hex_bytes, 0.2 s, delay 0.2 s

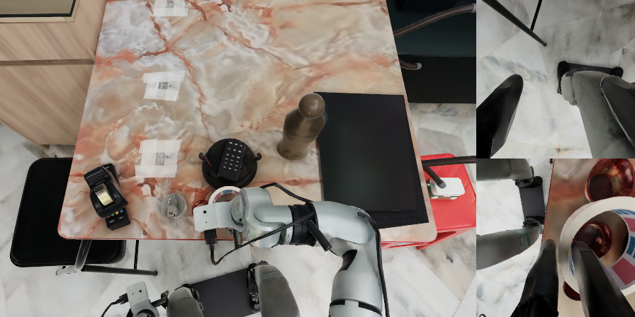R -7 675 112, -18 98 -2, -17 -1 99, 11. L -252 992 -57, -18 93 33, 93 5 37, 75. Camera 1080, 0 93 36, 100 0 0

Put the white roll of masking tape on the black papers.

81280C7948017FE807FFF800800800800800800000
